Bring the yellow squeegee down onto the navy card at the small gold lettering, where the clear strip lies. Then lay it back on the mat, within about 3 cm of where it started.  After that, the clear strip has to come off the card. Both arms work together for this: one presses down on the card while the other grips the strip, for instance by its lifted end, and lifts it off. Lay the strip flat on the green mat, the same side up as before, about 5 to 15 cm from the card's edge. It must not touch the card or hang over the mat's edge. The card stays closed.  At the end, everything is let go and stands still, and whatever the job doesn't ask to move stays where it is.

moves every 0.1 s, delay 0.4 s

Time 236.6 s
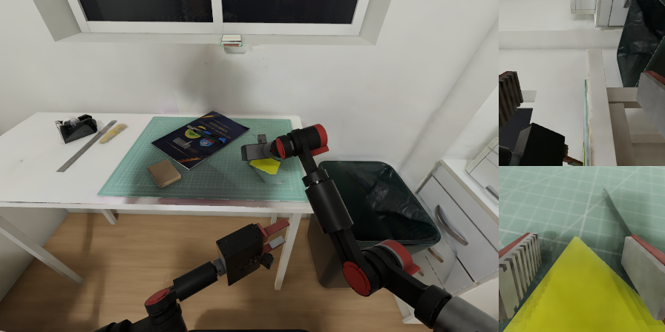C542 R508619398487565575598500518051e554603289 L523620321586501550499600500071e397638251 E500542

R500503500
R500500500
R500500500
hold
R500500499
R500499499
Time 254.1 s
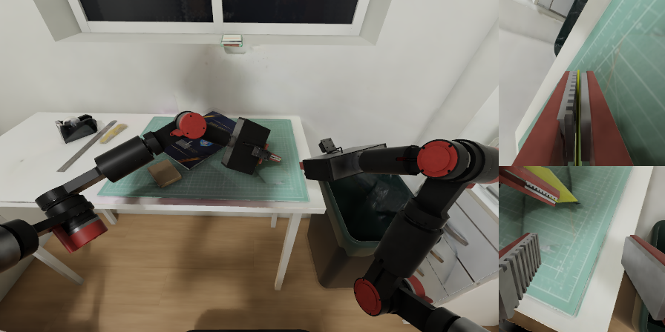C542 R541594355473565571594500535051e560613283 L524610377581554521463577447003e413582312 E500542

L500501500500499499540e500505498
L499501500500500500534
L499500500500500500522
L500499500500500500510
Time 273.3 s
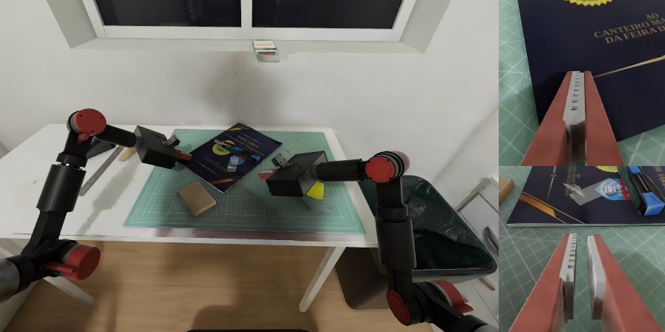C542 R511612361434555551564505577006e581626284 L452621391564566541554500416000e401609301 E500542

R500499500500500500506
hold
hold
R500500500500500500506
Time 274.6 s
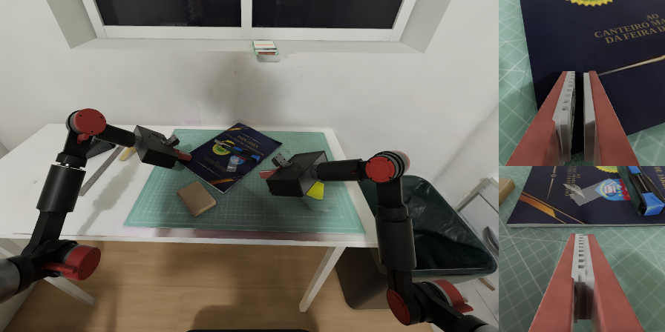C542 R511612361434555551564505577000e581626284 L452620391562566541555500417010e402609301 E500542

L508489497500496501528
L506490497500496501516
L506491498500496500500
L505493498
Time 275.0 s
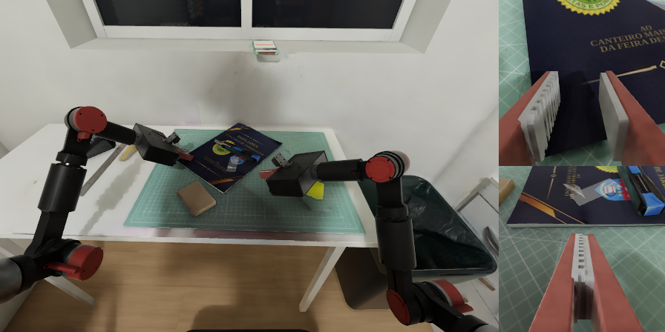C542 R511612361434555551564505577000e581626284 L453617390560567543560498420030e403609302 E500542

L505493498500498500500
L504493499500497500500
L503495499
L503496499500498500500
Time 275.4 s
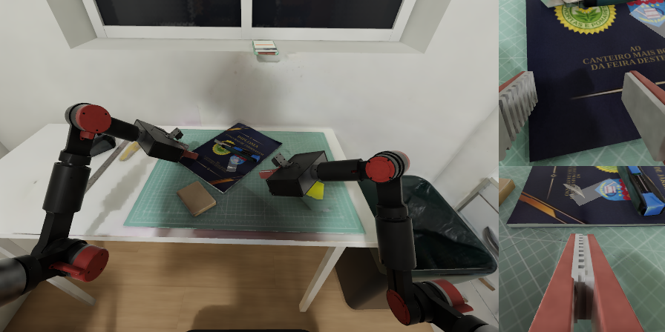C542 R511612361434555551564505577000e581626284 L456613389557568547564499423052e406609302 E500542

L504496499499497500500
L504496499
L504496499500498500500
L504497499
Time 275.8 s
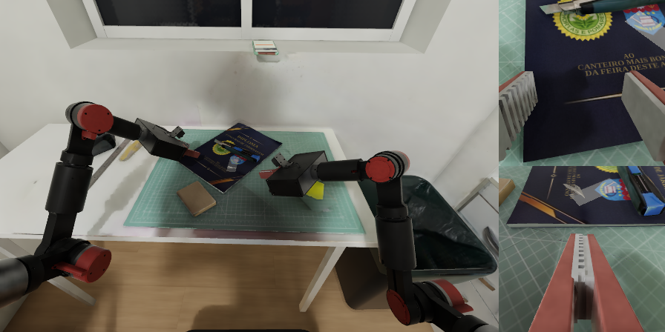C542 R511612361434555551564505577000e581626284 L457611388555568548567499425052e408609302 E500542

L503497498500498500500
L503497499
L503497499500498500500
L503496499
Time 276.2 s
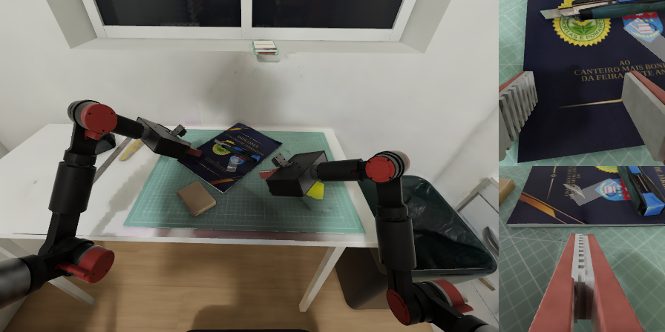C542 R511612361434555551564505577000e581626284 L459610388553568550569499428052e410609302 E500542

L504496499500498500500
L503497499
L503497499500498500500
L503496499
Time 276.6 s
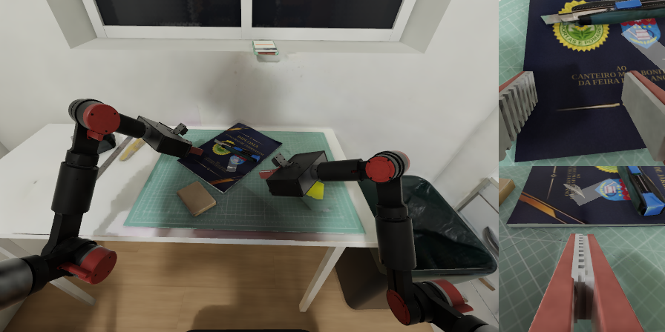C542 R511612361434555551564505577000e581626284 L460608388552568551571499430052e411609302 E500542

L503497499
L501498499
hold
hold
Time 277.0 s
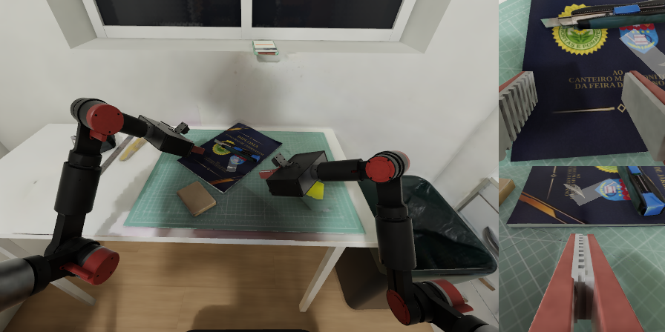C542 R511612361434555551564505577000e581626284 L461607387550569553573499432052e413608302 E500542

hold
L502500500499499500500e502499500
L506502499498497500500e503498501
L510503497497496501500e503497502
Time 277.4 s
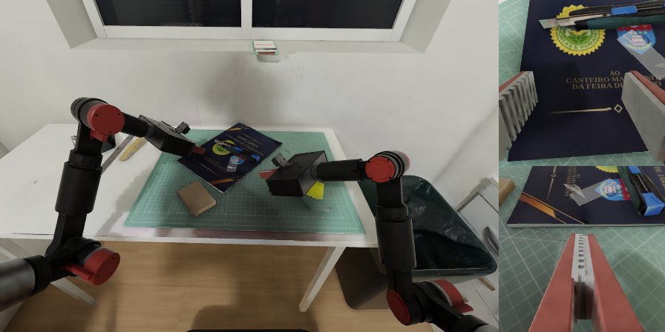C542 R511612361434555551564505577000e581626284 L462607387550569553573499432052e413608302 E500542

L514505495495495502500e505495503
L517506493494493502500e507494504
L520506492495491503500e508494504
L520506492495490503500e509493504
L520505492496489503500e510492504
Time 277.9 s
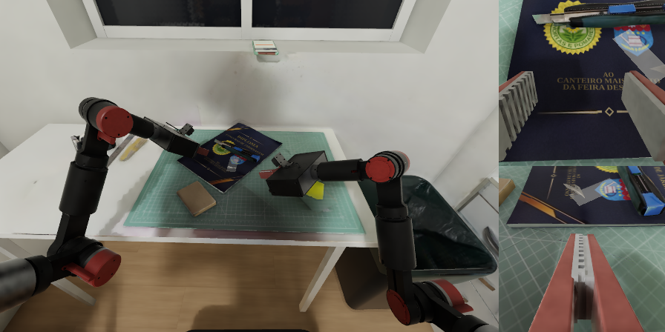C542 R511612361434555551564505577000e581626284 L465609386547572552577496436052e415608303 E500542

L520505491498488503500e510492504
L519503492499487503500e510491504
L517502492500487503500e511490504
L516500492502488502500e511491503
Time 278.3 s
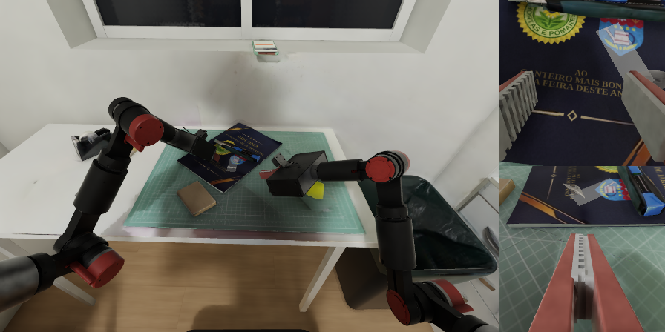C542 R511612361434555551564505577000e581626284 L472612383538577551584494446052e418606304 E500542

L515498493504488502500e511492502
L513497494504489501500e510492502
L512497495504491500500e508493502
L509496497504492500500e507494501
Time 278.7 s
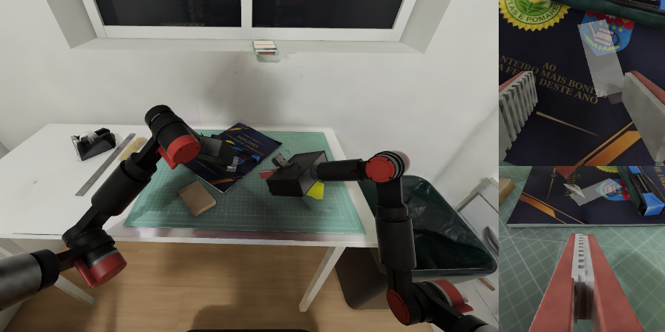C542 R511612361434555551564505577000e581626284 L481614378522580556594497467052e423602306 E500542

L506497497504495500500e505496501
L504498498502498500500e502498500
Le501498500
hold
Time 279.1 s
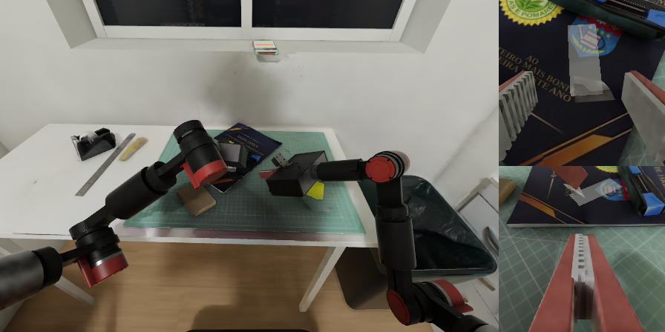C542 R511612361434555551564505577000e581626284 L486613376511577563599499483052e426599307 E500542

hold
hold
hold
R501499504501501500500e499499500
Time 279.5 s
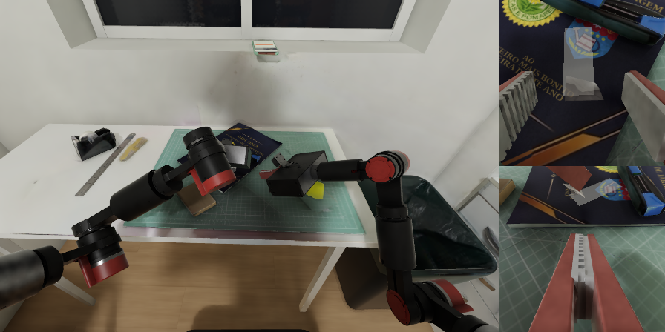C542 R511612361434555551564505577000e581625284 L488613375509575566599500486052e428598307 E500542

R503498517501503501500e498496504
R506497532500506502500e495492509
R509496545501508502500e493488512
R510497553501509501500e491485515
R511499558500510501500e490482517
R511501558501510501500e489480517
R510504554501509500500e489480515
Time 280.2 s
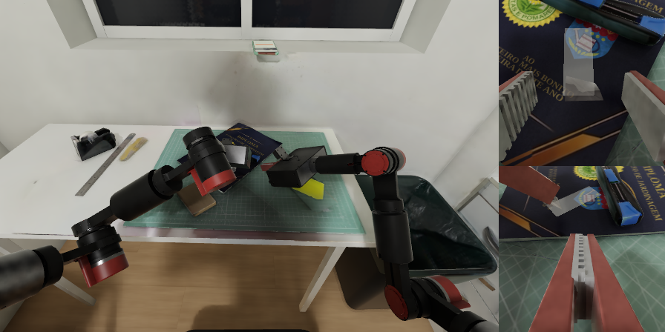C542 R513611371436553555568506573000e580623286 L488613376509575566599500486052e428598307 E500542

R507507550501508499500e489478515
R503509543501506498500e490478514
R500509535501504497500e490479513
R497509527501503497500e491480510
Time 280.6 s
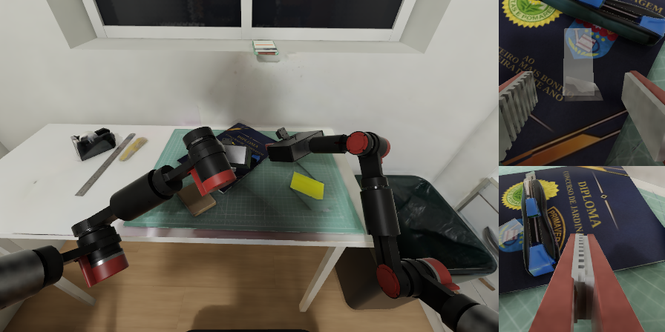C542 R518612396444552565578506562000e576616293 L488613376509575566599500486052e428598307 E500542

R495508520500502497500e493484508
R495505514e495487506
R496502507501500499500e497493503
R498501502e499498500
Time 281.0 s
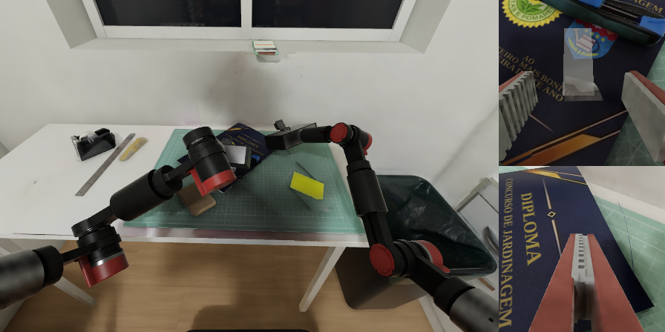C542 R519616414452552570584503555000e571607299 L488613376509575566599500486052e428598307 E500542

hold
hold
hold
hold
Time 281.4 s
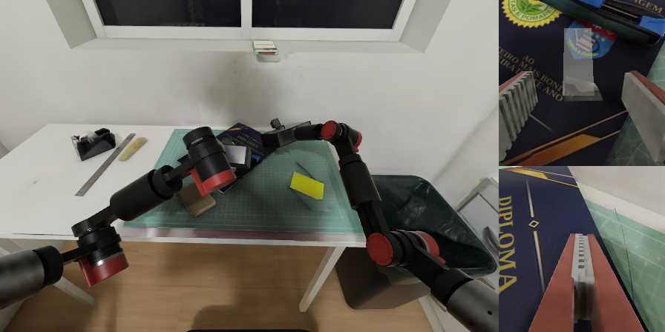C542 R517618419454553571584501554000e569602301 L488613376509575566599500486052e428598307 E500542

R500501500
R500503500
R500503500
R500504500500501499500
R500504500
R500503500
R500503500
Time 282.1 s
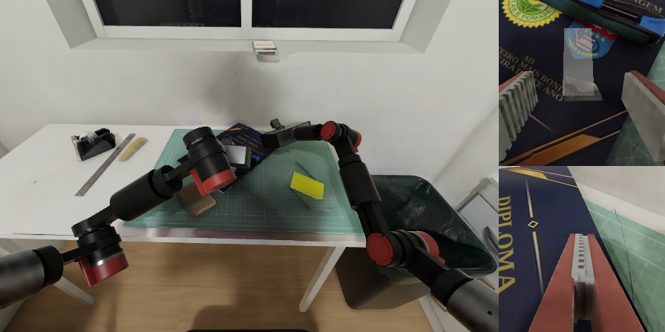C542 R517618419454553572584500554000e569603301 L488613376509575566599500486052e428598307 E500542

R500504500
R500504500
R500504500
R500500500
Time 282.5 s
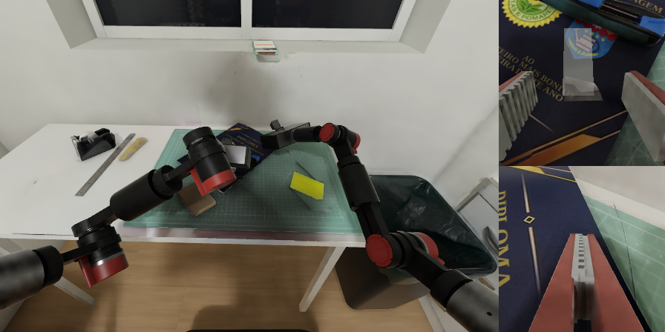C542 R518619419455553572585500553000e569603301 L488613376509575566599500486052e428598307 E500542

R500500500
hold
hold
hold
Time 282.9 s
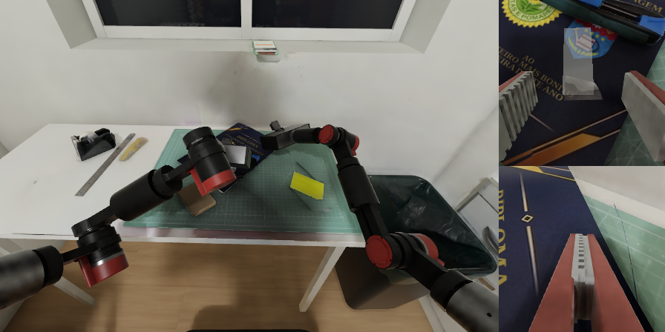C542 R517620420455552573585500553000e569603300 L488613376509575566599500486052e428598307 E500542

R500502500
R500502500
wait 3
L500506501500499500500
L501512502
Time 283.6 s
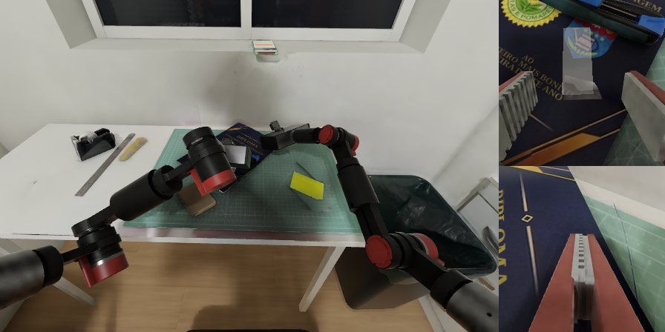C542 R517620420455552573585500553000e569603300 L488613376509575566599500486052e428598307 E500542

L501513502501498500500
L501513502e510515488
L501510501e513514487
L501510499499499500495
L500510500500499500495
L500505500500500500492
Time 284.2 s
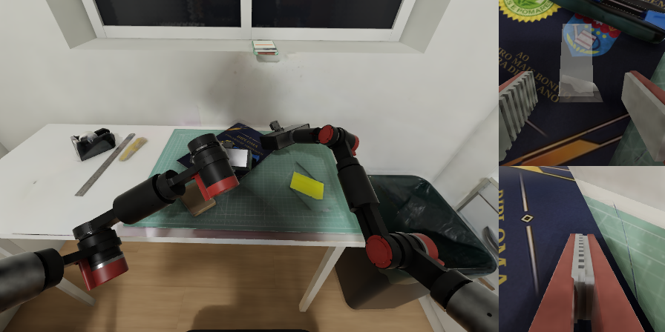C542 R517620420455552573585500553000e569603300 L488616377507574567599500489052e428600306 E500542

L500501500500500500492e504503496
L500500500500500500492e504503497
L500500500500500500492
L500500500500500500492
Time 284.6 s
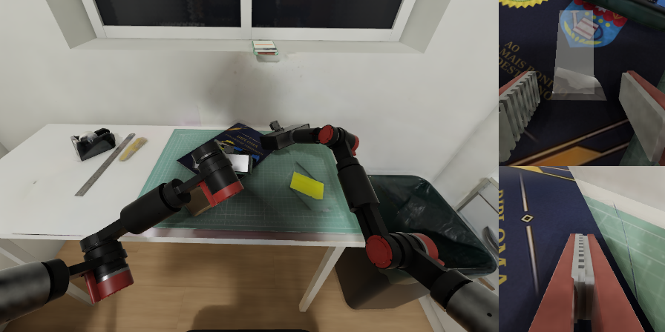C542 R517620420455552573585500553000e569603300 L489620377507574567599500490048e431604302 E500542

L500500500500500500492
L500500500500500500492
L500500500500500500492
L500500500500500500492
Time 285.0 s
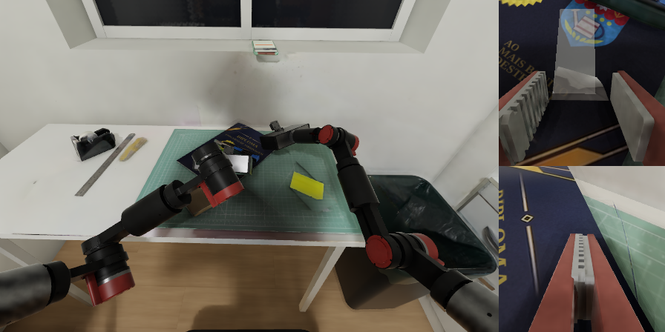C542 R517620420455552573585500553000e569603300 L488620377507574567600500490037e431605301 E500542

L500500500500500500492
L500499500500500500492
L500499500500500500495
L500500500500500500506
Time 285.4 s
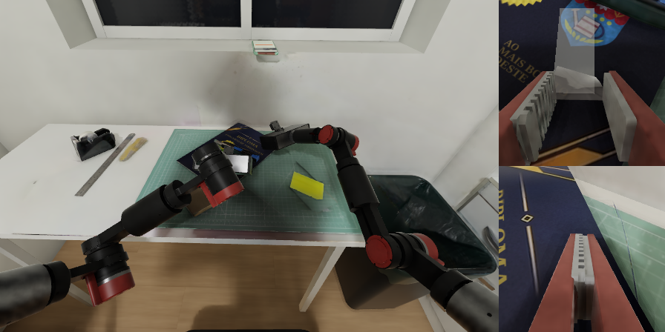C542 R517620420455552573585500553000e569603300 L488620377507574567600500490028e431605301 E500542

L500488497
L499475495
L498466482
L497462470e517493497
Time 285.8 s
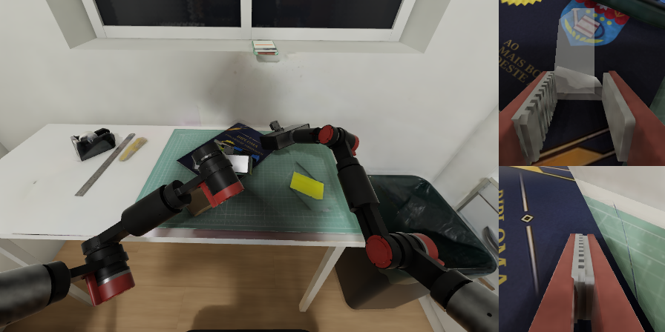C542 R517620420455552573585500553000e569603300 L488620377507574567600500490028e431605302 E500542

L498478481e513498496
L500495496
hold
hold
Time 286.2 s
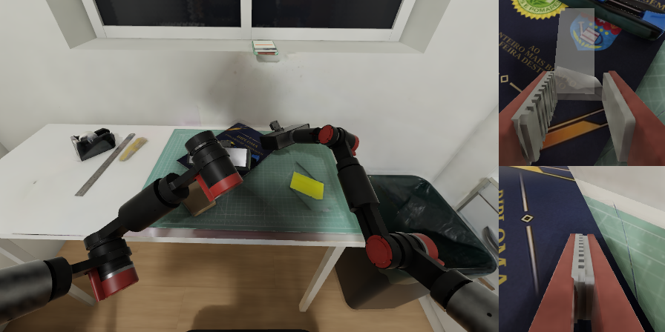C542 R517620420455552573585500553000e569603300 L487610371506574567600500490028e434602302 E500542

hold
L503502498499504501500e498501500
L512508493498512501500e493506499
L522516486498522501500e487512498
L529520478498529501500e483516496
L531520470498533500500e481517495
